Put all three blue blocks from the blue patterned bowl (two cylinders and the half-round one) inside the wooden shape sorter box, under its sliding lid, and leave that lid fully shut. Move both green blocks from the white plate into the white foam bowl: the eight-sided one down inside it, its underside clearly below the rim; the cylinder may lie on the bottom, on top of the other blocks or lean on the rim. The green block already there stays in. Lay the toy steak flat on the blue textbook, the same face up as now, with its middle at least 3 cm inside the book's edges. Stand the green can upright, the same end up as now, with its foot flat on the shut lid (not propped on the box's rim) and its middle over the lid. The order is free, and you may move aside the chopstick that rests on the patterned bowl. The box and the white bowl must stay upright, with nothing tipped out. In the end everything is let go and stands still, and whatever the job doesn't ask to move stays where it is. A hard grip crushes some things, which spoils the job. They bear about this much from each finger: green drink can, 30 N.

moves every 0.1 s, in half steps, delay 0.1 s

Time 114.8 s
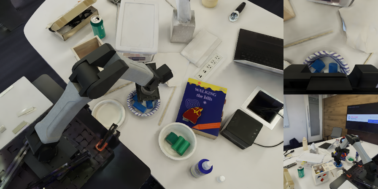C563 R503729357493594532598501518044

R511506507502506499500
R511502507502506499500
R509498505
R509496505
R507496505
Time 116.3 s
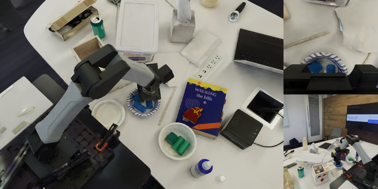C563 R504730358495594534599500516038

R499500498500500500485
R499500498500500500491
R499500498500500500491
R499500498500498500491
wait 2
R492478494497500503490
R487456490497500505490
R477416485494500508490
R471378480493500511490
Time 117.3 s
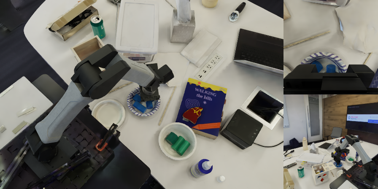C563 R504730357494594533599501516026

R460336499500498503490
R453316518506496498490
R423330542511492494490
R393358561510490497490
R360396572508486501490
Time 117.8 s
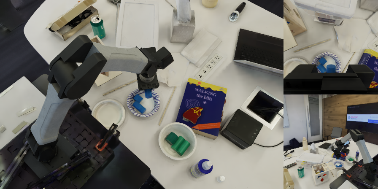C563 R500702361498593537598495517026

R350418576507486502490
R352432572508486501490
R362434574512488498490
R369438580515490496490
R377440590518490493490
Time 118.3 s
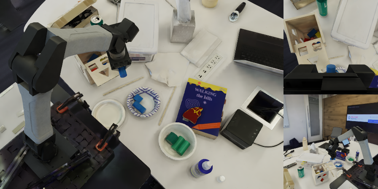C563 R472689378492591541595494531026

R381448594518492490490
R382456596518492490490
R388466607520492489490
R394470623524492488490
R439518622524496488490
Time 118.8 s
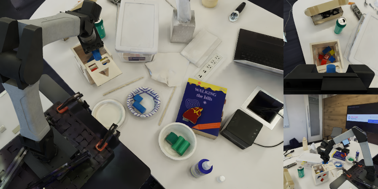C563 R444685396486587547590491544026

R479574610521498491490
R507610566508504494490
R522618536501506494490
R518588519498506494490
R514564514501506494490
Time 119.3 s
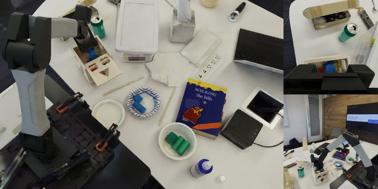C563 R436704409485586549587489548026

R513530513502504493490
R513510513503504495490
R512496511503504495490
R512492511505504493490
R510492510503504495490
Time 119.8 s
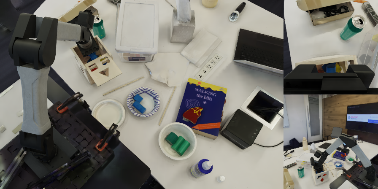C563 R437710410485586548587489548026

R512494508503504495490
R509494505502504496490
R507494505
R504496505
R503496503
